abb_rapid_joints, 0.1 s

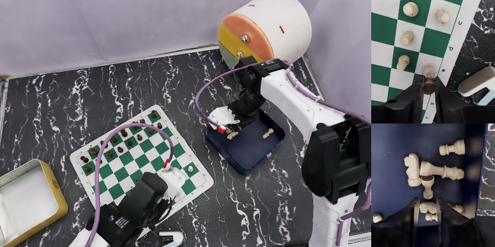R joints 9 131 107 -71 -20 -106, 422 -219 38, -13 31 -94, 91 41 1, 24. L joints -47 89 51 -27 3 2, 211 72 51, 27 -34 -90, -76 -65 2, 15. Camera 144 2 754, 39 -7 -92, -18 -98 0
T_ROB_R: MoveAbsJ [8.5,130.9,106.5,-71.3,-19.9,-106.3], vmax, fine, tool0;
T_ROB_R: g_MoveTo 23.7;
T_ROB_L: MoveAbsJ [-46.8,89.4,50.8,-26.6,2.6,2.1], vmax, fine, tool0;
T_ROB_L: g_MoveTo 14.5;

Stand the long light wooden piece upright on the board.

T_ROB_R: MoveAbsJ [8.6,132.0,104.8,-68.8,-19.7,-106.2], vmax, fine, tool0;
T_ROB_R: g_MoveTo 23.8;
T_ROB_L: MoveAbsJ [-46.4,89.7,50.3,-24.5,2.9,2.1], vmax, fine, tool0;
T_ROB_L: g_MoveTo 0.0;
